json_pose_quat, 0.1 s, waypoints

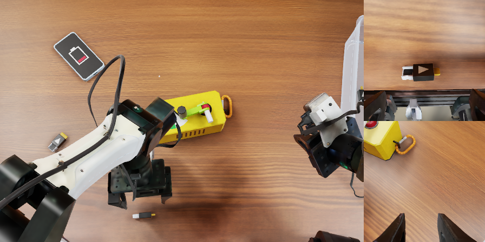R 237 -217 152, 52 39 -77, 60 -80 0, 28. L 125 100 62, -41 -5 -91, 8 -100 2, 72. Camera 19 35 906, 31 -2 -95, -1 -100 1
{"right": {"position": [0.237, -0.217, 0.152], "rotation": [0.107, -0.890, -0.300, -0.326], "gripper": 0.028}, "left": {"position": [0.125, 0.100, 0.062], "rotation": [0.019, 0.977, 0.036, -0.211], "gripper": 0.072}}

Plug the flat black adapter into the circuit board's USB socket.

{"right": {"position": [0.236, -0.217, 0.151], "rotation": [0.110, -0.888, -0.304, -0.326]}, "left": {"position": [0.120, 0.105, 0.054], "rotation": [0.002, 0.974, 0.041, -0.221]}}
